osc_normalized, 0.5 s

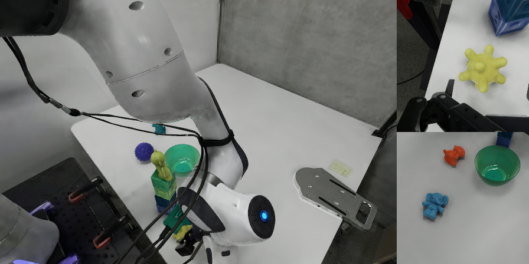R 340 -226 78, -10 48 -87, 98 19 -1, 88. Camera 191 -414 706, 52 52 -68, 71 -70 1

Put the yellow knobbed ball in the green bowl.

[-0.003, 0.002, 0.002, -0.008, -0.002, -0.004, -1.00]
